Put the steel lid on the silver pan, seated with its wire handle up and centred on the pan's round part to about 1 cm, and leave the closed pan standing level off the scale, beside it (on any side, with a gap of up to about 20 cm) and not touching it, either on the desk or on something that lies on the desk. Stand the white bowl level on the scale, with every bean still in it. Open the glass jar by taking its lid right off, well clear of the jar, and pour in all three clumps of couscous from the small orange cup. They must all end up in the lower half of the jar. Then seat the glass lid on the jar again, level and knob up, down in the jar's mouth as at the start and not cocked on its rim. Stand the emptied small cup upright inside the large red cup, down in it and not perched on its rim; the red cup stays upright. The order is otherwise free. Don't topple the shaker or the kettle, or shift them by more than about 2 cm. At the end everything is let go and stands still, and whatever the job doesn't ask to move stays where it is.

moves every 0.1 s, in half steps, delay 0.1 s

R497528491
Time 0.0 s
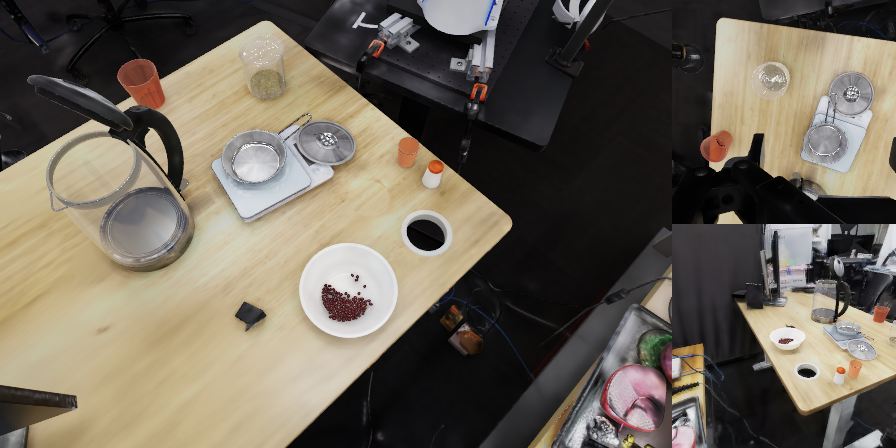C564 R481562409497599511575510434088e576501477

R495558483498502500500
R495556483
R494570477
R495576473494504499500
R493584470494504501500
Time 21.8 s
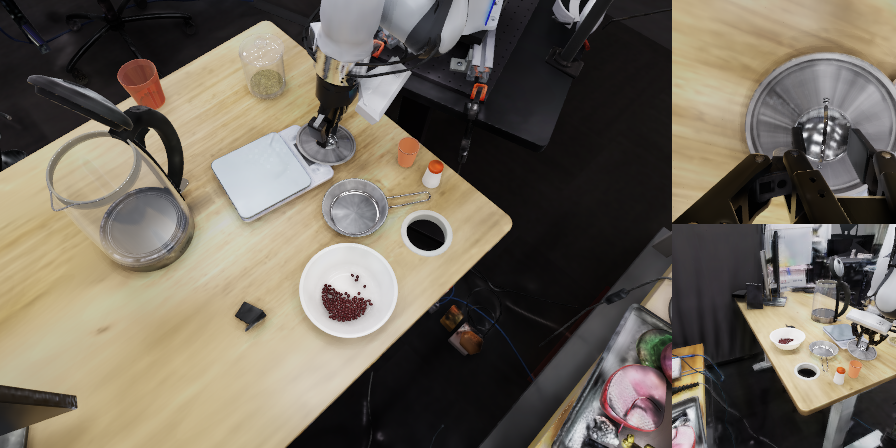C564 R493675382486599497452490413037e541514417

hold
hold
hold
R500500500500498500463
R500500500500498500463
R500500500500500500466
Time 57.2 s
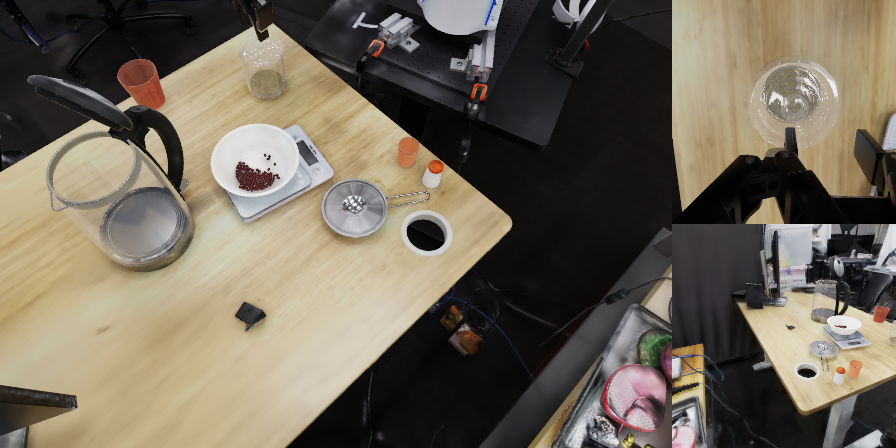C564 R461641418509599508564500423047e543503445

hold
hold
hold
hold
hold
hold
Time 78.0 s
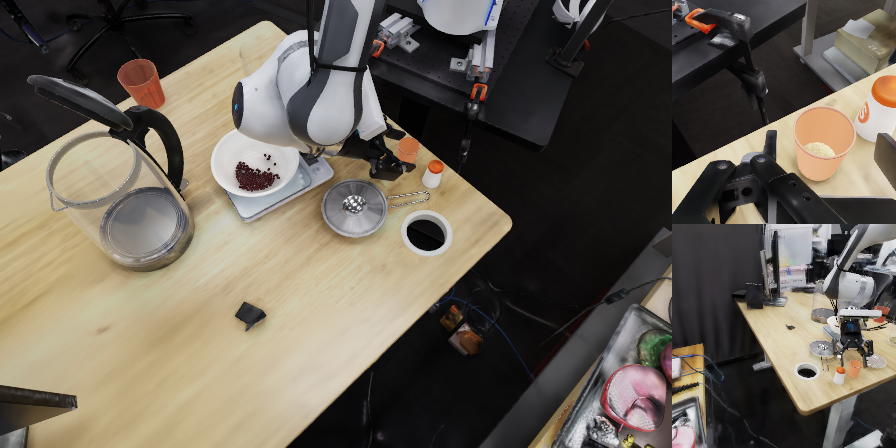C564 R534673372582555517519502402072e526534404

R504512509495496507500
R504510509495496507500
R504510509495496505500
R507506507495496505500
R505502507
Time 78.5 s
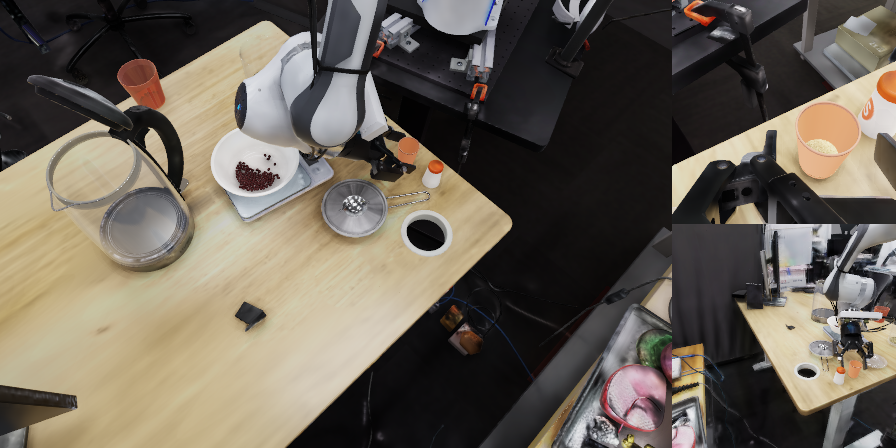C564 R534675373581556517520501402072e526534403

R501496504
R498492502
R496490501
R496494499
hold
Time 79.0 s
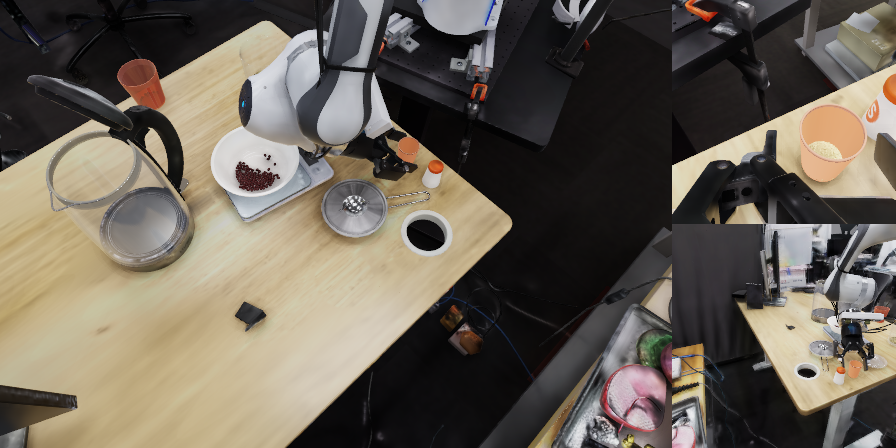C564 R534675373580558517521500402072e527533403

hold
hold
hold
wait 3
R500502500500500498460
R500502500500500498460
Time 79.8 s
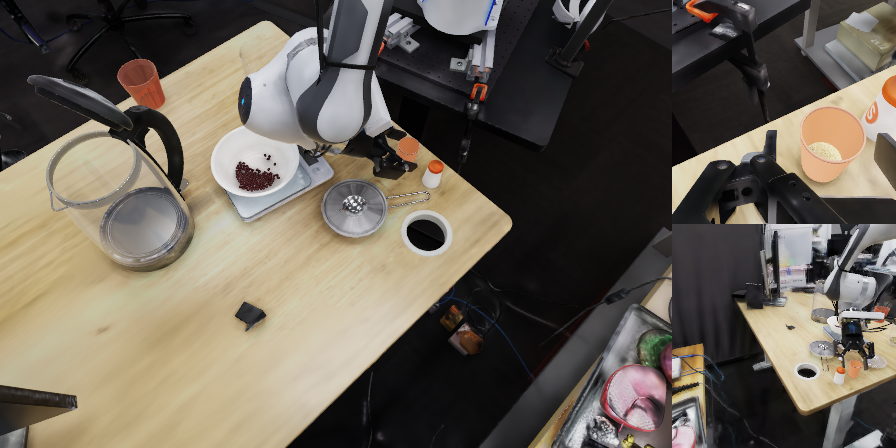C564 R535675373580558517521500402069e528533404

R500502500500500498460
R500502500500500498460
R500502500500500498460
R500502500500500498462
R500502500500500498462
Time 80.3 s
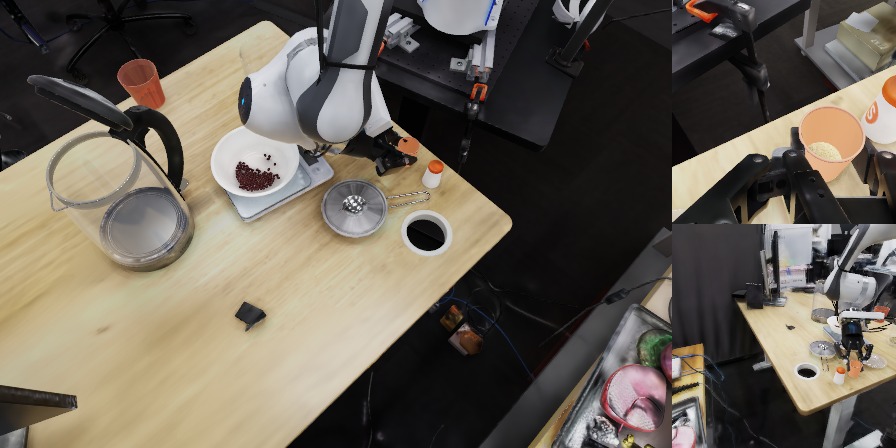C564 R535675373580558517520500402038e528533404

R500502500500500498462
hold
hold
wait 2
R496470501504494503490
R494440501507488507490
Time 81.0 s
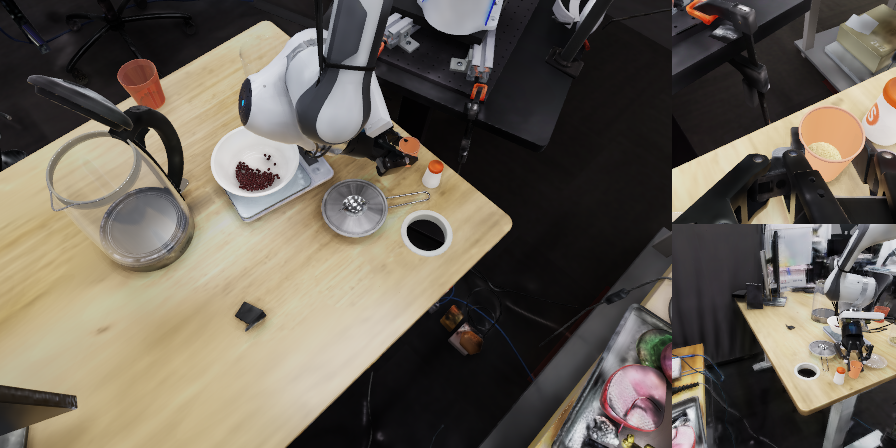C564 R535675373580557517520500402038e528532404

R479402513514476515490
R468370523522466524490
R447360537527458529490
R432362549527456533490
R425390558525460531490
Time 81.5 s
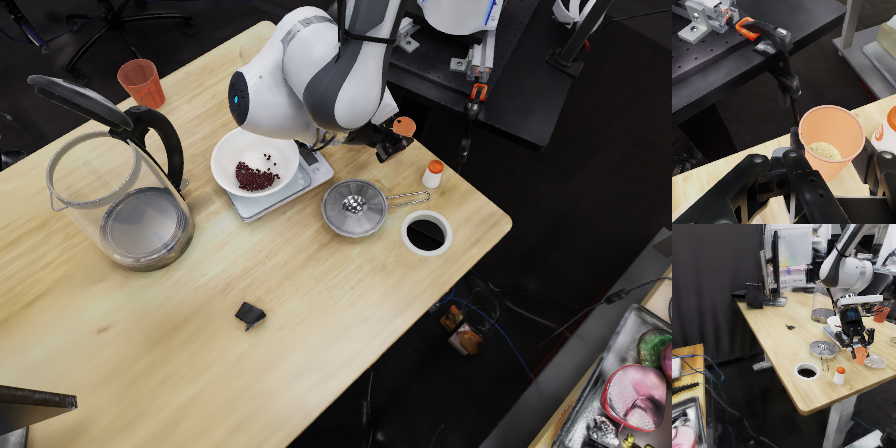C564 R528658377569561539540512409038e533526407

R422416561523466529490
R426438560522470524490
R426452560522472524490
R425458558522470524490
R427460554520470524490
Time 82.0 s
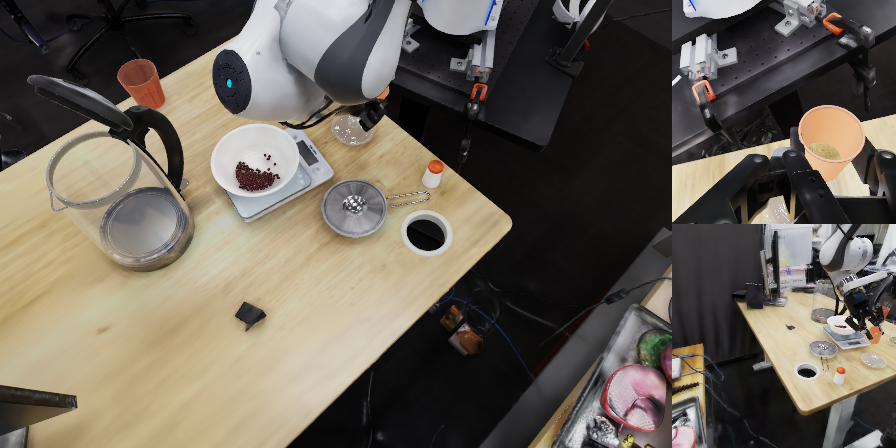C564 R515648387553563557554527420038e537521410

R423462553520470524490
R421464553520470524490
R422466551518470524490
R420470551518470524490
R420474551518468524490
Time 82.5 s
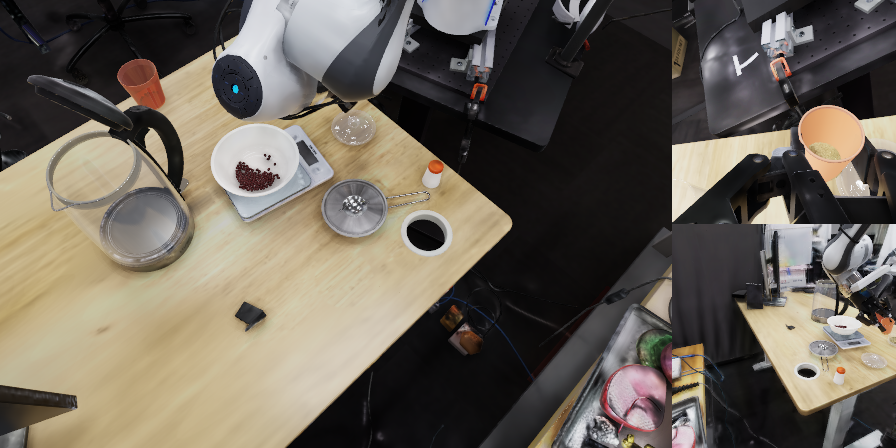C564 R500645398534560572564542435038e538521410

R422480551516470523490
R421486553516468523490
R419494555516466523490
R422500551514466523490
R422504551514466523490
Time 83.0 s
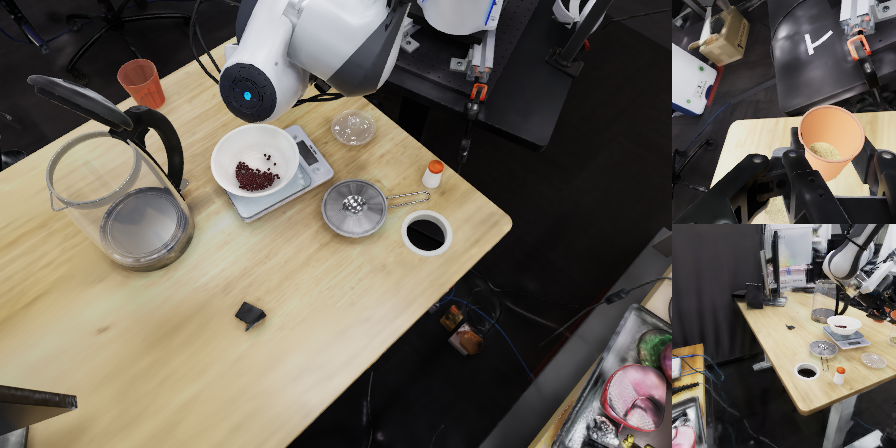C564 R485642408513553584569556454038e538521409

R420504551514466523490
R422504549512466523490
R422506549512466523490
R424508547512466523490
R429508542510468522490
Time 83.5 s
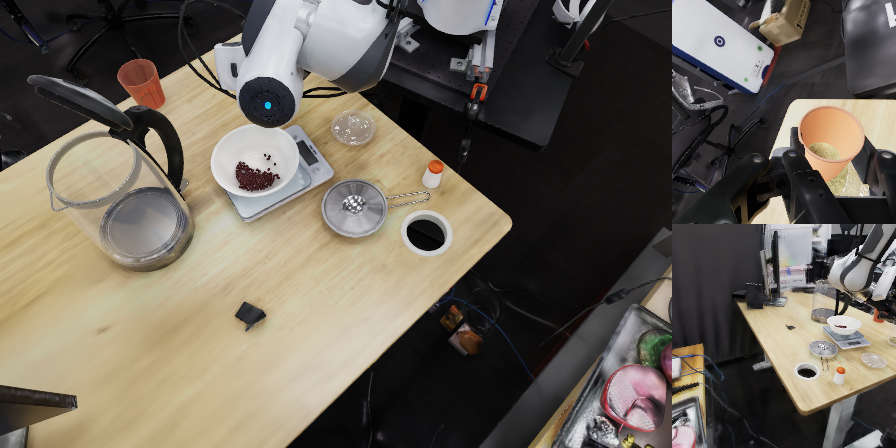C564 R470643419492544590570567474038e538523407

R450508528507474518490
R458506521505478517490
R463506514503480515490
R465504512501480514490
R470506511500482512490
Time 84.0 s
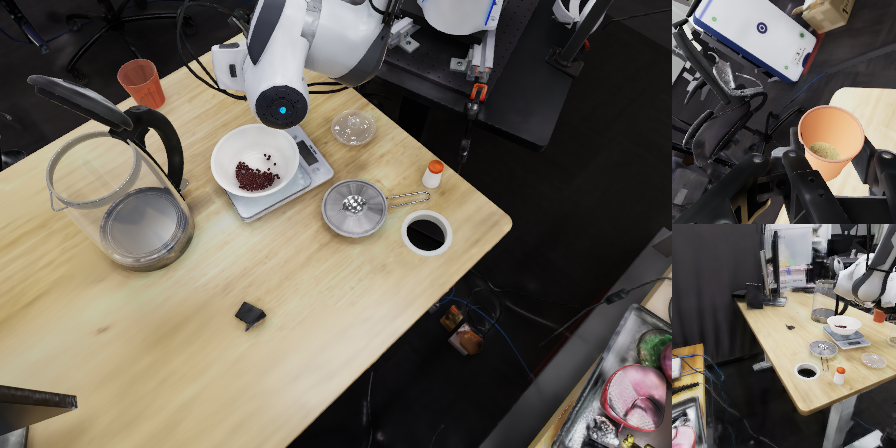C564 R460644426478535591567573488038e537525405

R474506508500484510490
R479504504498484510490
R481504503498486510490
R483504503496486509490
R484504501496486509490
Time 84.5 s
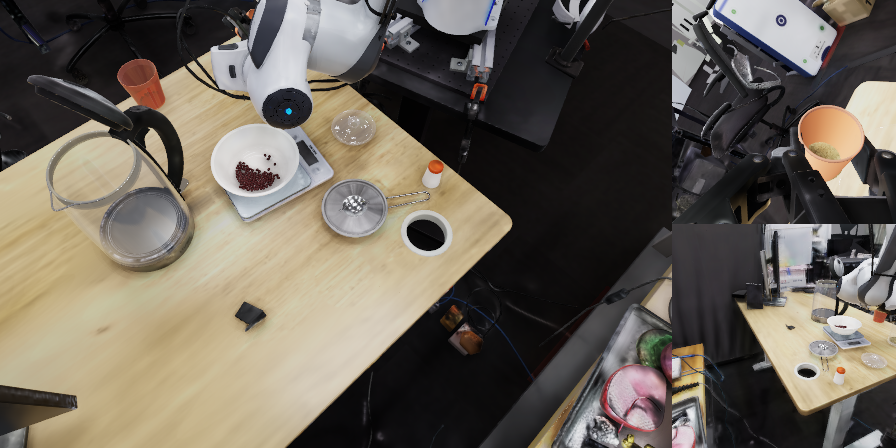C564 R456645429471531591565576495038e536527404

R486504500497488508490
R492502497486498532490
R495502493475508559490
R499502492468516578490
R500502490464520587490
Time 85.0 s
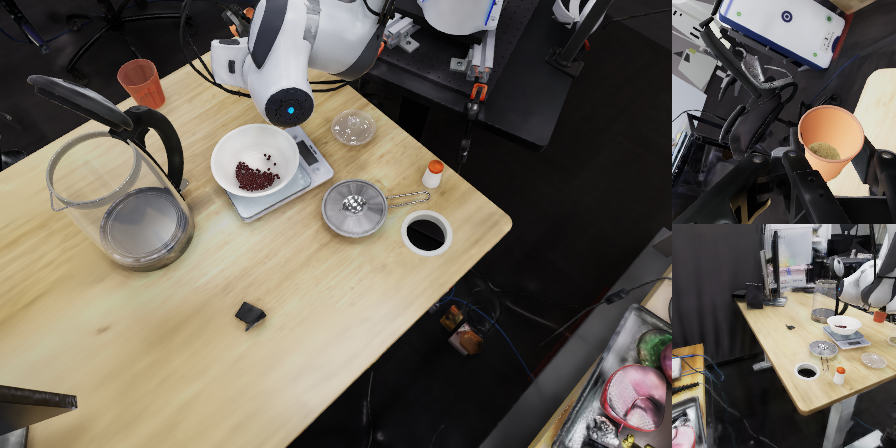C564 R453645430468529590547588488038e537528403

R502504490462522589490
R503504492461522591490
R505506493459524590490
R507506493459526590490
R509508494458526590490
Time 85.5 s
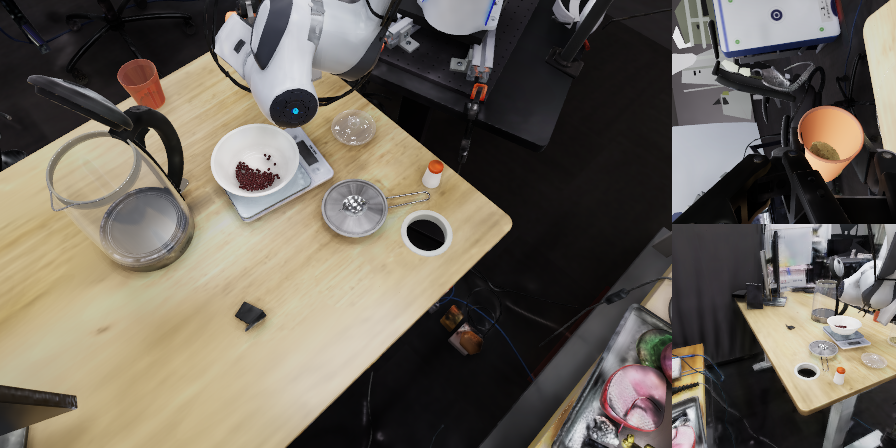C564 R452645430466528590489594466038e540529401

R509508494458526590490
R509508494458526590490
R511508494458526590490
R512508492458526590490
R512508492460526588490
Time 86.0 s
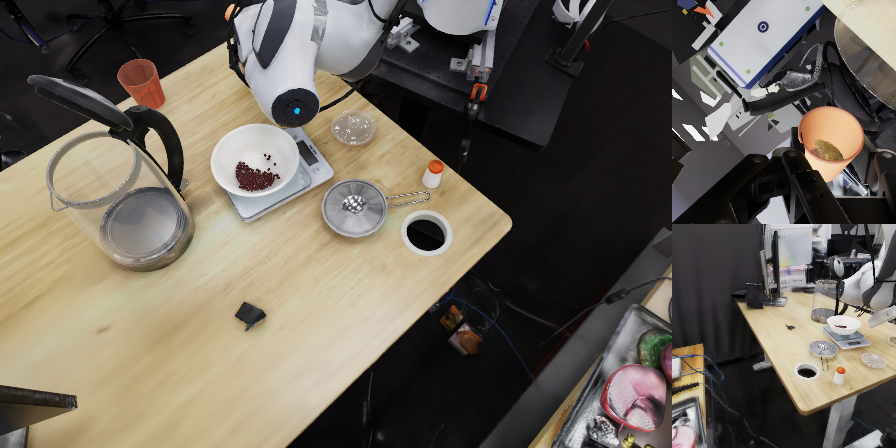C564 R452644430465528589435561455038e543530398

R509510494469518561490
R509510494479510537490
R509510496487502516490
R507510495490500508490
R507510493491498504490
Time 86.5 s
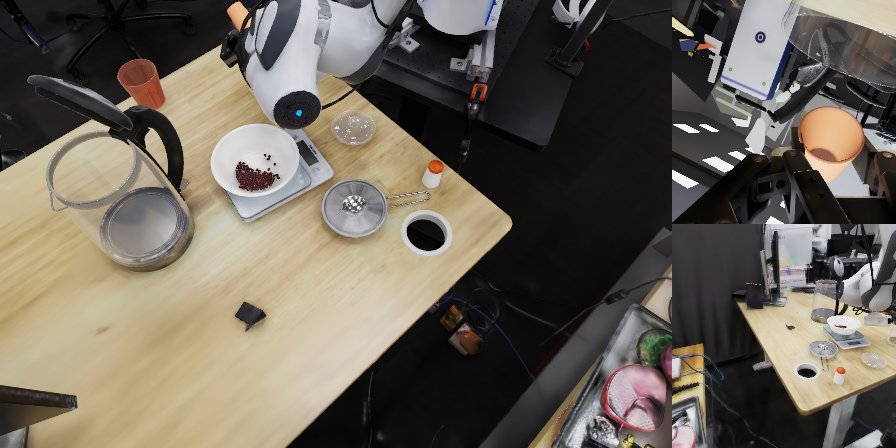C564 R453644430465528590418538456038e546531396

R507510493491498503490
R509506494494498501490
R509504497
R508500499
R506498501
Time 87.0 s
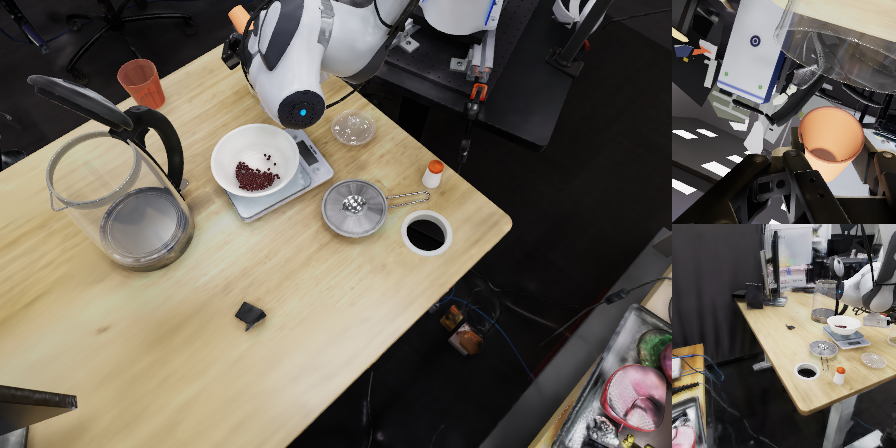C564 R453646429464530588418535455038e546531396

R504496501
R502496500
hold
hold
hold
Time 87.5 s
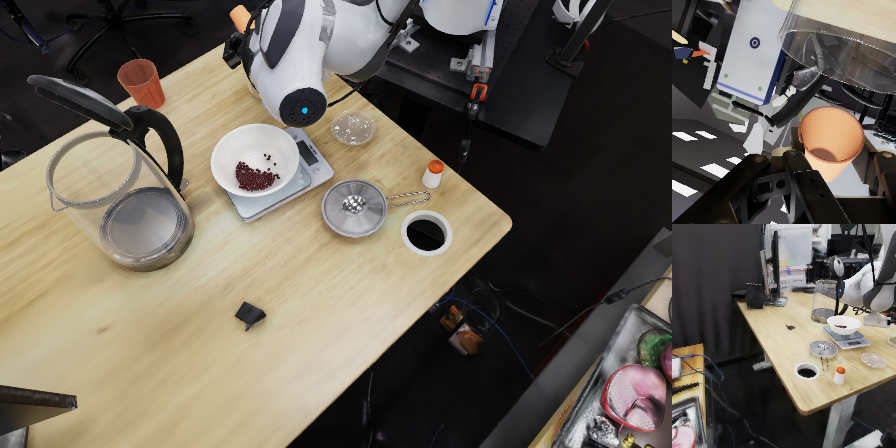C564 R454645429464531588418535454038e547530397

hold
hold
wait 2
R498500500515488462490
R498500500529474426490
R498500500541464398490
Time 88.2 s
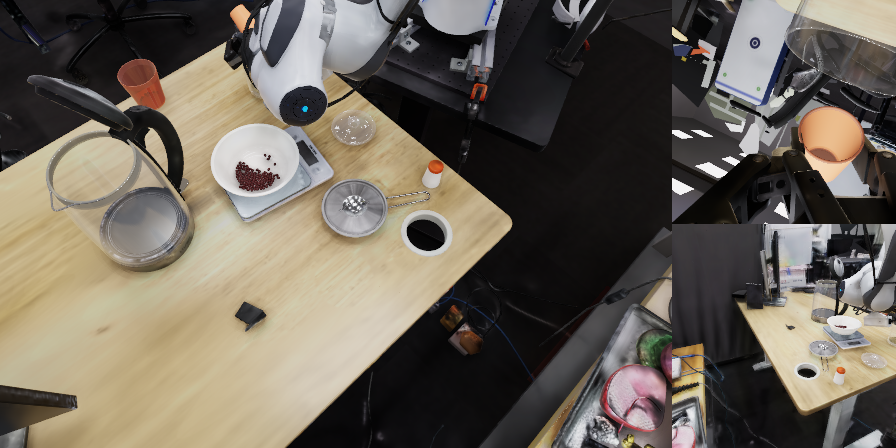C564 R454646429464531588423543453038e546530398

R496498499547460384490
R496492499550458381490
R494488499552456379490
R494488497552456377490
R494488497552456377490
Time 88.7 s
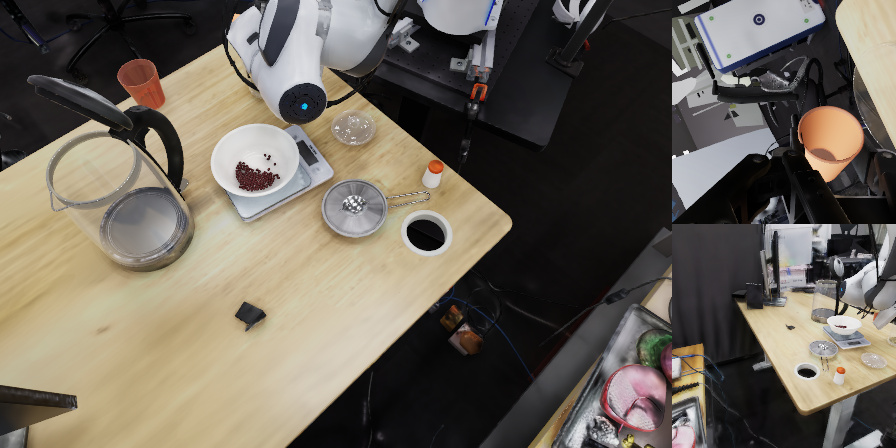C564 R454647430465532588486591461038e541527401

R492488497552456377490
R491488494552454377490
R514478480540460401490
R537466464528466424490
R536468468516478454490
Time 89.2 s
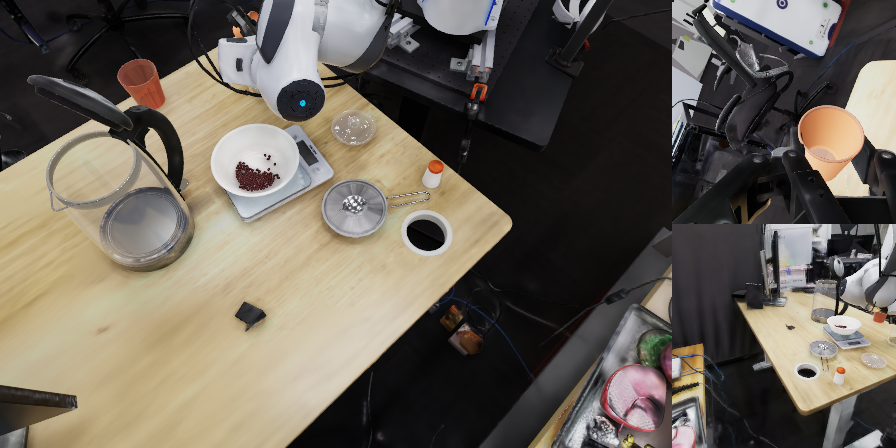C564 R456646428465534587563577495038e538524406

R553468463511480461490
R566470463509480461490
R555478475508486469490
R566486471506484467490
R573496466507484463490
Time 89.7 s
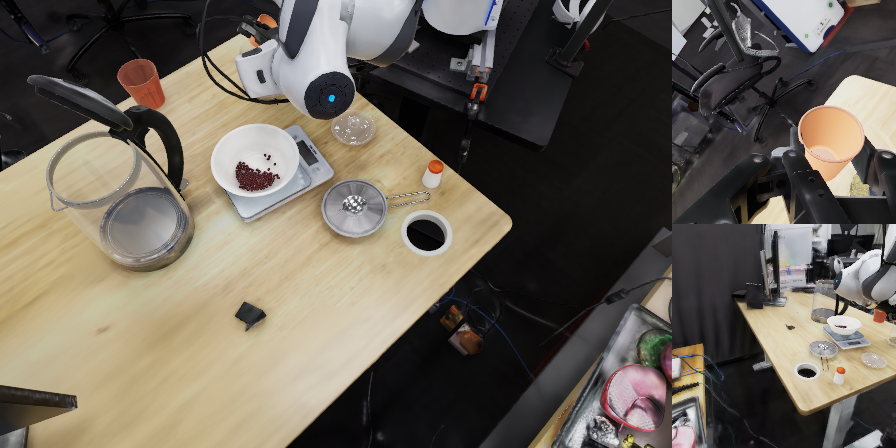C564 R464643420462540584579561507038e542518411

R561500474507488471490
R562516470506486467490
R564530471507484463490
R551528479507488471490
R545546478506486467490
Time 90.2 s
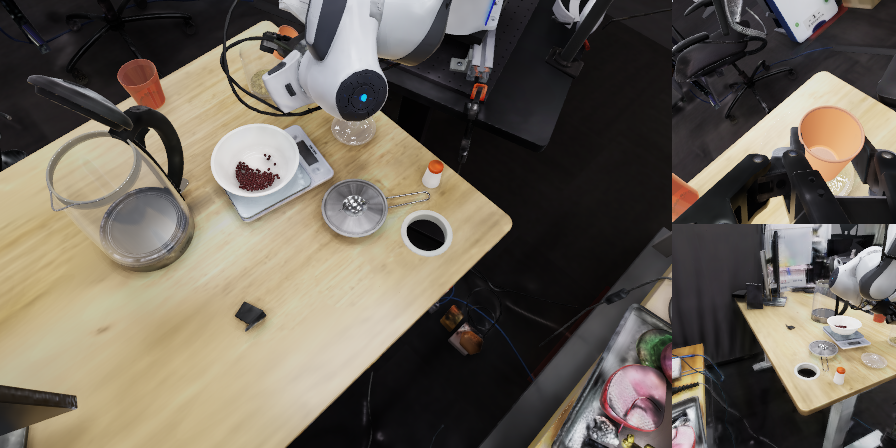C564 R475645414463545581589543517038e544516412

R540566479505484462490
R529558485504488468490
R524574488506486467490
R520588491507486463490
R515578495506488468490
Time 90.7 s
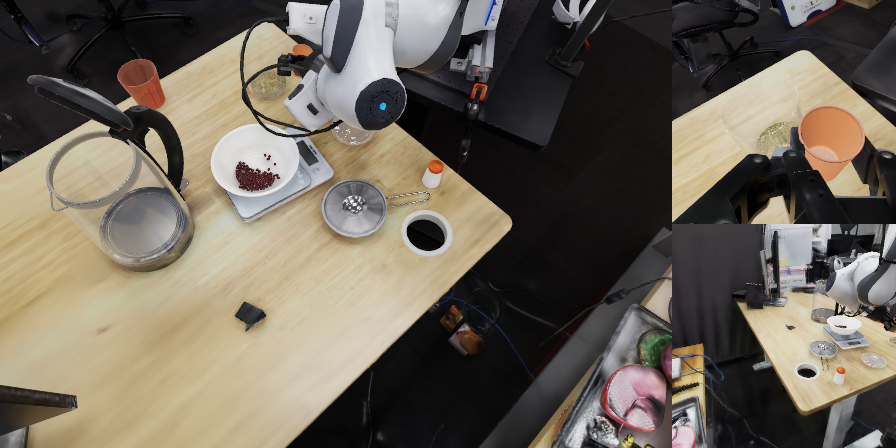C564 R481654411464551578593525527038e544518410

R511580498505490470490
R505576495505490470490
R503572492505490472490
R501564492504492476490
R499558492503494482490
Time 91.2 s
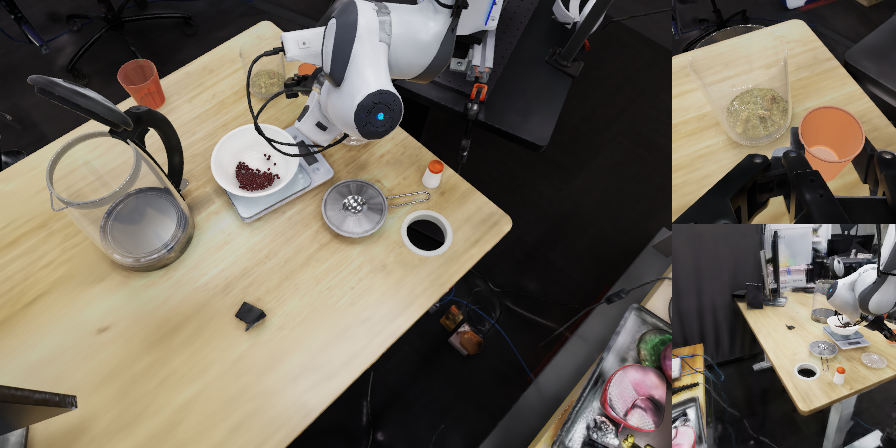C564 R483664411466556576593510534038e541522407

R499552492502498486490
R497548493504498491490
R497544493504500491490
R499544494503500492490
R499544494503500492490
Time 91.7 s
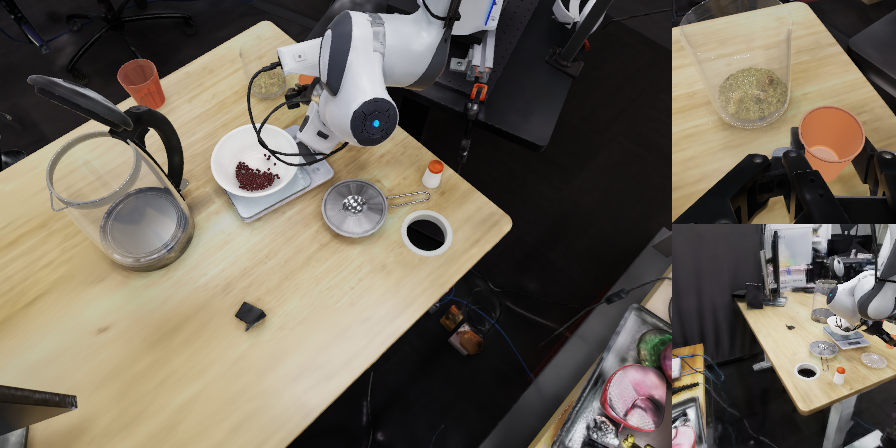C564 R483669411468557575593504537038e538525405

R499544494503500492490
R499538496503500494490
R499532496
R499526496
R499522496
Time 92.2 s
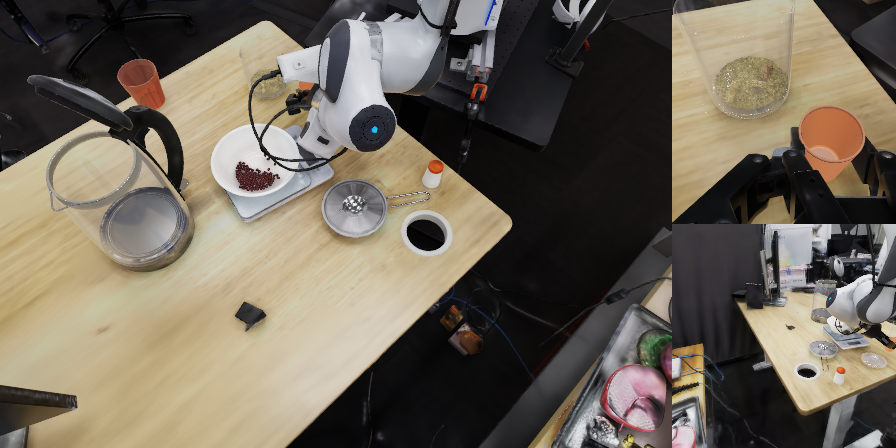C564 R483672411468557575593502538038e537527403

R499522496
R499520496
R498516498
R500510500
R500502500
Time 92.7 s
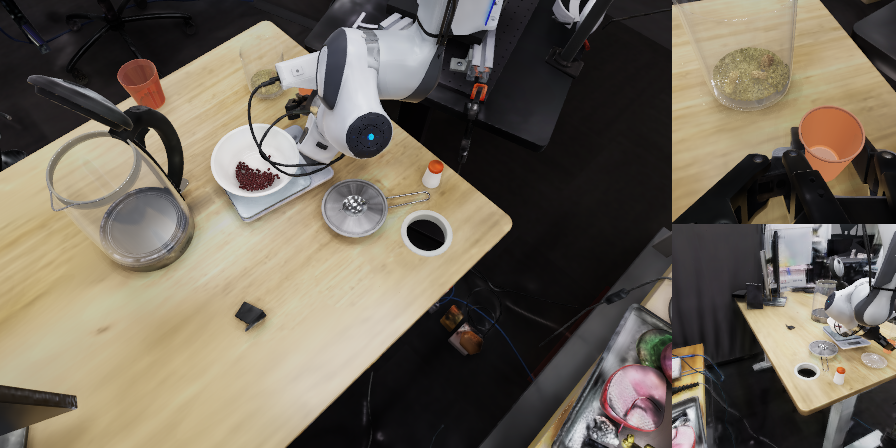C564 R483675410469557576593500538038e536529402

hold
hold
R500500500500500500520
R500500500500500500520
R500500500500500500520
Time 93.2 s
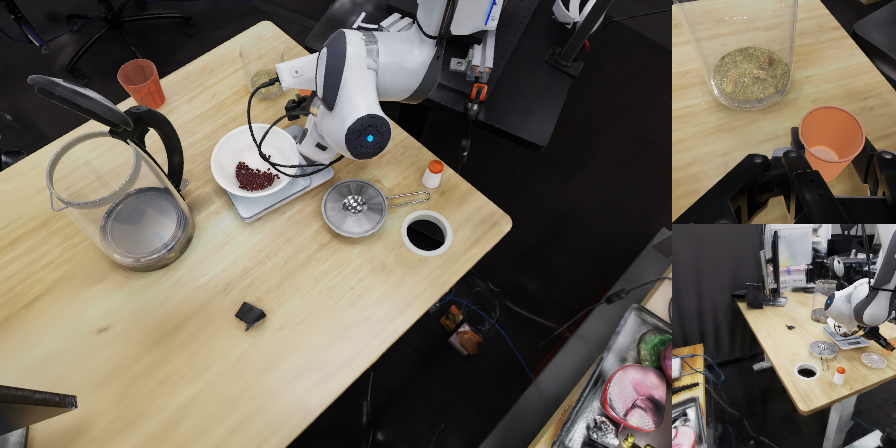C564 R482675410469557576593500537045e536530402

R500500500500500500513
hold
R502496500
R502496500
R502496500
R502496500
R502496500
R502496500
R502496500
R503474494
R506452489
R516428478488508498500
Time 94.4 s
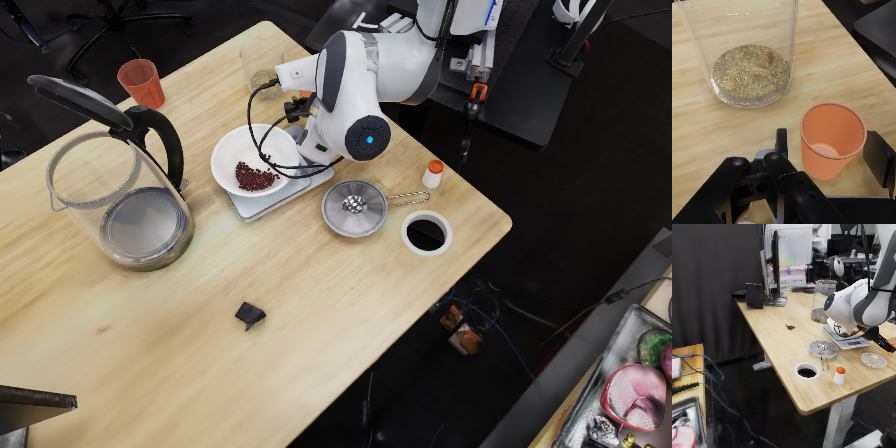C564 R483675409469557576593500537058e536529402

R525412472480516496500
R545416463471522493500
R560428462465526492500
R572448460461528491495
R577468457459528493495
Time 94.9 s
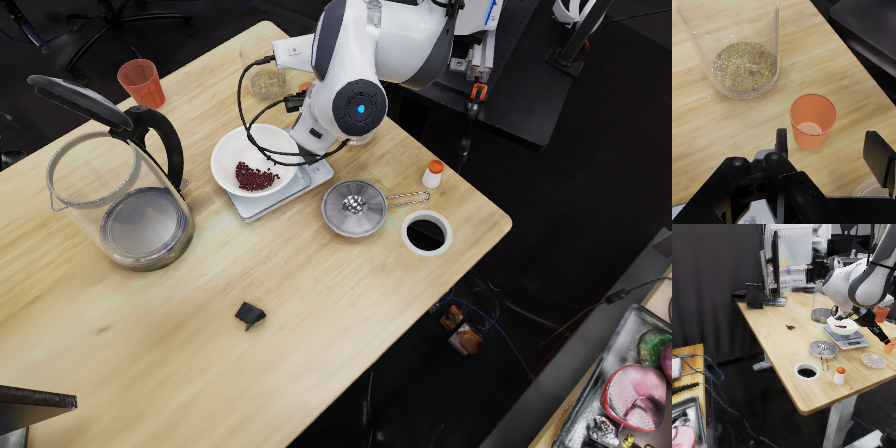C564 R489663399482571568597502524058e540519411

R559484474470520495500
R555492479472518495500
R550500481474518495500
R549502478476518496500
R539500487482514499500
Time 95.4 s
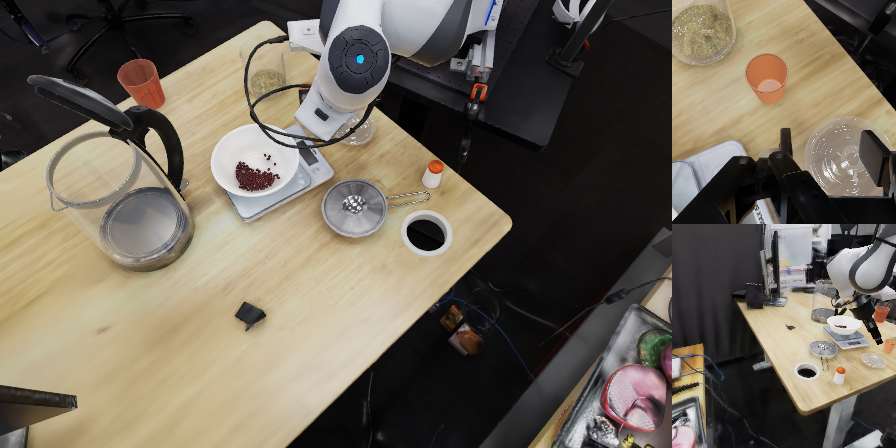C564 R499662392493583555599501511053e542513419

R534500490484512499500
R530500491486512500500
R528500493486512500500
R525500494487510502500
R525500496487510502500
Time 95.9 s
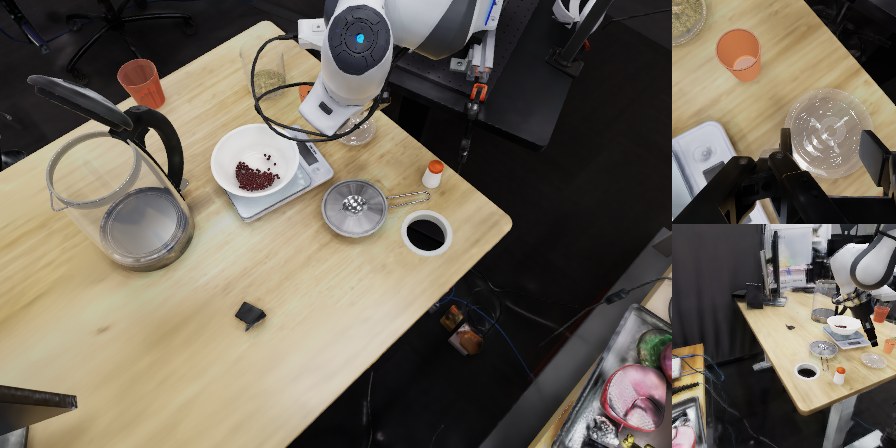C564 R503662389498587548600500505053e543511421

R525500496489510502500
R525498496490510500500
R520498500492508501500
R516498503494506501500
R511498506497504504500
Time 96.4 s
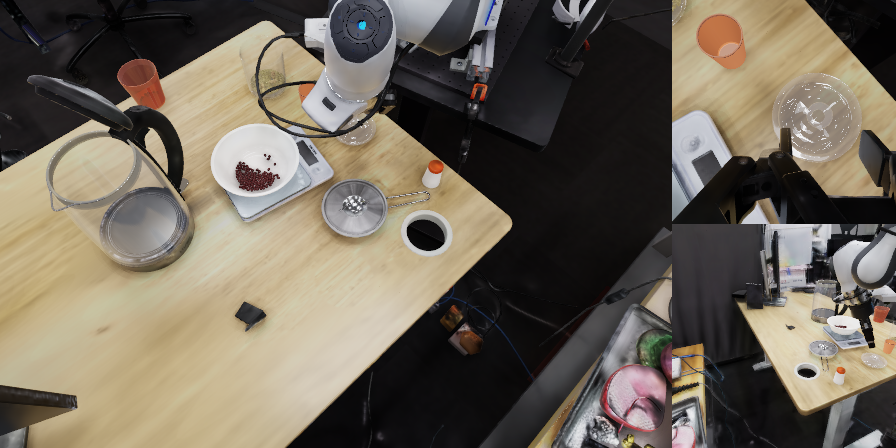C564 R506662386501590543600499501053e544510422

R509498508
R509498508
R509498508
R507498507
R503498507
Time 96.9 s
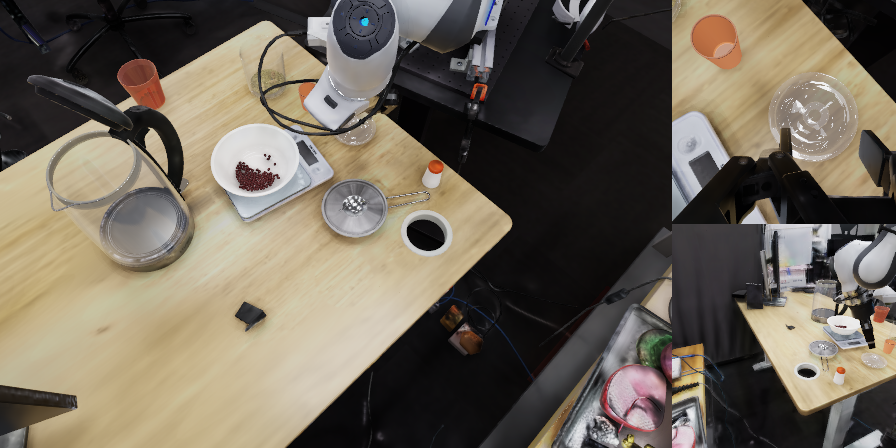C564 R507662387501590543600499500053e544510423

R499498504
hold
hold
hold
hold
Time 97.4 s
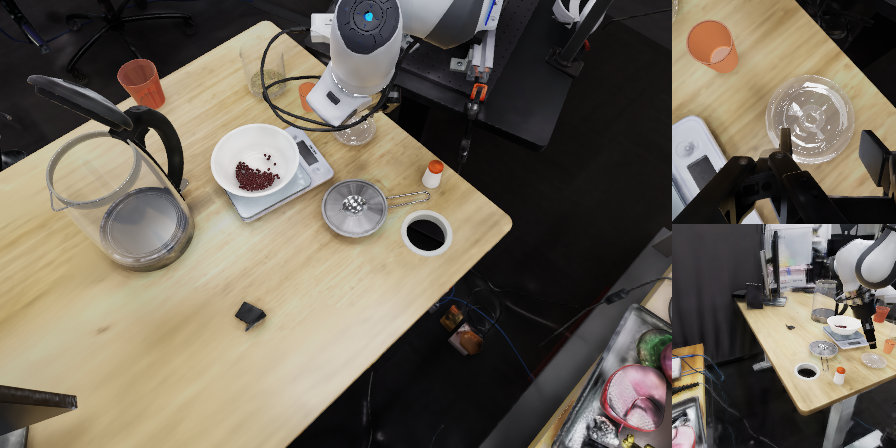C564 R507662387500591542600500499053e545509424

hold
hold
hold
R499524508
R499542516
